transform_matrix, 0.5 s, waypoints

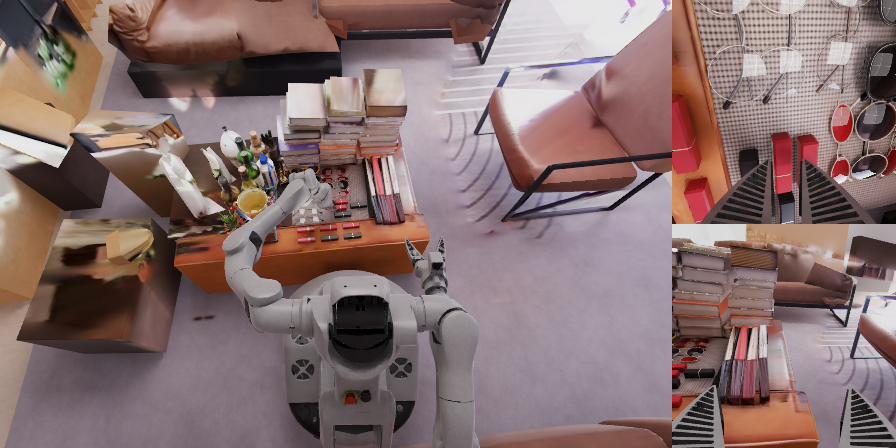R 342 -277 203, 93 -4 -36, -3 -100 4, 119. L 596 55 47, 23 -33 -92, 97 8 22, 26. Camera -192 44 1383, 46 0 -89, -2 -100 -1
right matrix: 0.361 -0.026 0.932 0.342 0.028 -0.999 -0.039 -0.277 0.932 0.040 -0.360 0.203; gripper: 0.119
left matrix: 0.002 0.973 0.230 0.596 0.942 0.076 -0.327 0.055 -0.335 0.218 -0.917 0.047; gripper: 0.026

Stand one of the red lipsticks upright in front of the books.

right gripper: 0.118
left matrix: 0.005 0.973 0.230 0.597 0.942 0.073 -0.327 0.055 -0.335 0.218 -0.917 0.024; gripper: 0.027
